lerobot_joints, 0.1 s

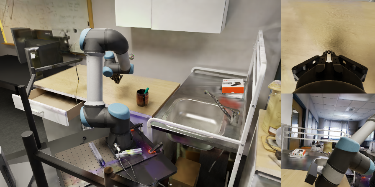R joints -123 -69 112 -157 -96 15, 589 -258 82, 29 -32 -90, -77 -64 -2, 13. Camera -890 395 748, 77 -46 -44, -51 -86 0
{"j1.pos": -123.3, "j2.pos": -69.3, "j3.pos": 111.6, "j4.pos": -157.0, "j5.pos": -96.3, "j6.pos": 15.5, "grip.pos": 15}

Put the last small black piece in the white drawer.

{"j1.pos": -112.5, "j2.pos": -73.4, "j3.pos": 117.9, "j4.pos": -160.5, "j5.pos": -95.1, "j6.pos": 12.2, "grip.pos": 1}
